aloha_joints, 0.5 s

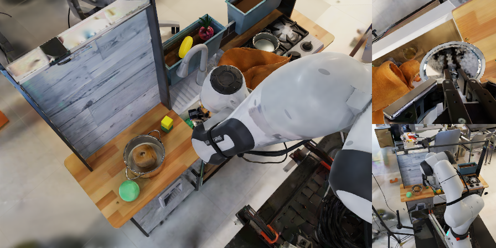R joints 23 52 -18 -112 21 173 20, 638 5 95, 23 -14 -96, 47 88 -2, 16. Camera 345 360 944, 34 -30 -89, -67 -74 0
[0.400, 0.910, -0.315, -1.946, 0.365, 3.020, 0.358, 0.18]

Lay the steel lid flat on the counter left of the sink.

[0.559, 0.953, -0.351, -1.929, 0.395, 3.032, 0.483, 0.00]
